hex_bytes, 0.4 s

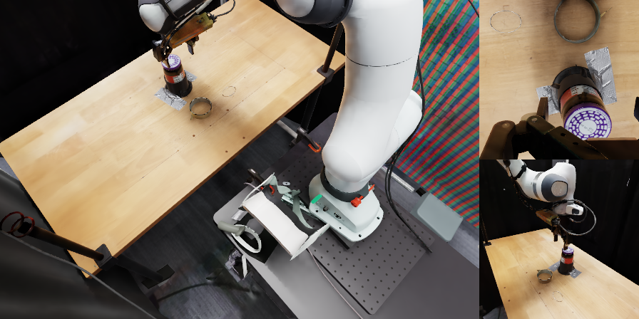R -199 733 741, -1 100 1, -77 0 -63, 88. Camera 913, -1 89 46, 100 1 0

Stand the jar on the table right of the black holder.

71780A828800800800002
